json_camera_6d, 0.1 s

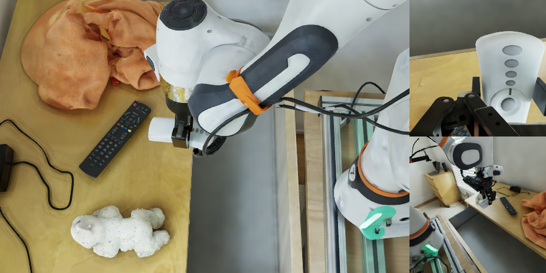R -36 -10 1030, -1 50 87, -18 85 -49, 57. Camera 1033, 0 -48 -88
{"arm": {"position": [-0.036, -0.010, 1.030], "rotation": [0.984, 0.159, -0.081, -0.178, 0.853, -0.491], "gripper": 0.057}}

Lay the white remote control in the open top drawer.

{"arm": {"position": [-0.013, -0.028, 1.036], "rotation": [0.919, 0.347, -0.189, -0.395, 0.808, -0.437], "gripper": 0.017}}
